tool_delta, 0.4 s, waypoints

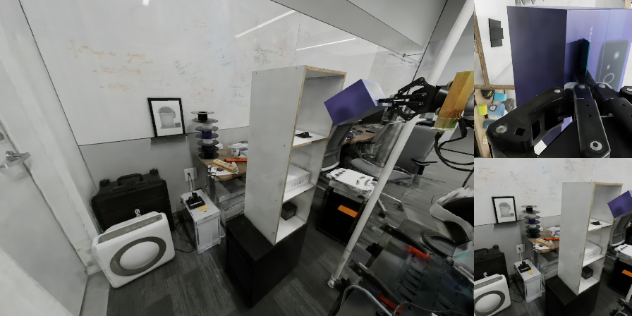R 507 22 570, -58 9 81, -4 -100 9, 3. Camera 216, 1 40 92, 100 -2 0

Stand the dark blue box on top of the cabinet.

R519631480494499498498
